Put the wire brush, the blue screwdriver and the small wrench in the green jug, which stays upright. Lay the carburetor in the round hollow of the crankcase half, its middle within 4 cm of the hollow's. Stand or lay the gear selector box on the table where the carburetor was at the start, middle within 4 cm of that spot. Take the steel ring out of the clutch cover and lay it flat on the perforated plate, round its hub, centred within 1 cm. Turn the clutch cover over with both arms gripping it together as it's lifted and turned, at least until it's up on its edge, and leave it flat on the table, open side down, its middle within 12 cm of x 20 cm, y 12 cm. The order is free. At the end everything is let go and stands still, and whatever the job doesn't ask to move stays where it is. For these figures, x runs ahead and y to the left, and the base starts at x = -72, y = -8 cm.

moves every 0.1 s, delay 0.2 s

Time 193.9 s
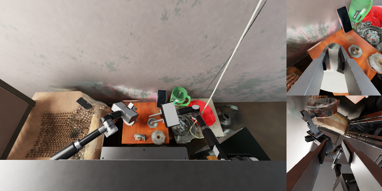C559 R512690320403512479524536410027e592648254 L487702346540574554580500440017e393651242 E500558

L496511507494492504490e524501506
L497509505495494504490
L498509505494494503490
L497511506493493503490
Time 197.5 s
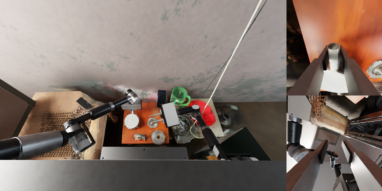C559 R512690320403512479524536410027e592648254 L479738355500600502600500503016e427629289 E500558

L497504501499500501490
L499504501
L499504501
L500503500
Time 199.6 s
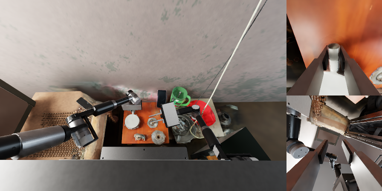C559 R512690320403512479524536410027e592648254 L480743355500600501600500504017e431625293 E500558

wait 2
L500501500500500500526
L500500500500500500526
L500500500500500500509
hold
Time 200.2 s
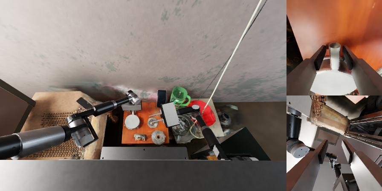C559 R512690320403512479524536410027e592648254 L479743355500600501600500504042e431625292 E500558

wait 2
L500487500
L500474500
L498465496
L495458490
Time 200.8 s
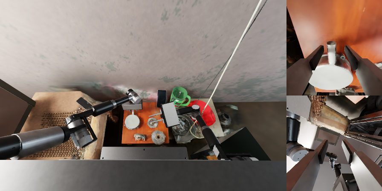C559 R512690320403512479524536410027e592648254 L480737355501600500600499504042e426627291 E500558

L494457489
L494457488
L495466491
L497475493
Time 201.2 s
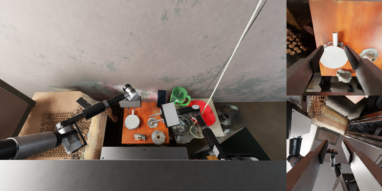C559 R512690320403512479524536410027e592648254 L478718350500600501600500504042e416632287 E500558

L498487496
L500497500
hold
hold
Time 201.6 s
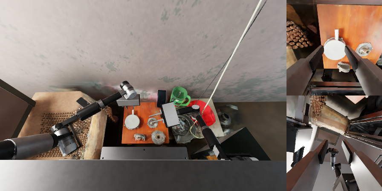C559 R512690320403512479524536410027e592648254 L477711349500600501600500504042e412634286 E500558

hold
hold
hold
hold
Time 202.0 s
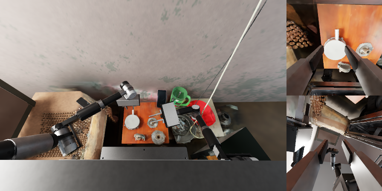C559 R512690320403512479524536410027e592648254 L477712349500600501600500504042e412634286 E500558

hold
hold
hold
hold
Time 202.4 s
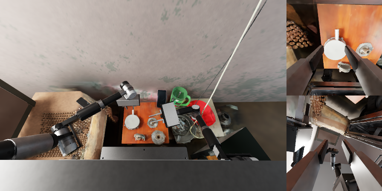C559 R512690320403512479524536410027e592648254 L477712349500600501600500504042e412634286 E500558

hold
hold
hold
hold
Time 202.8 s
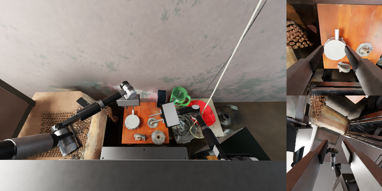C559 R512690320403512479524536410027e592648254 L477712349500600501600500504042e412634286 E500558

done
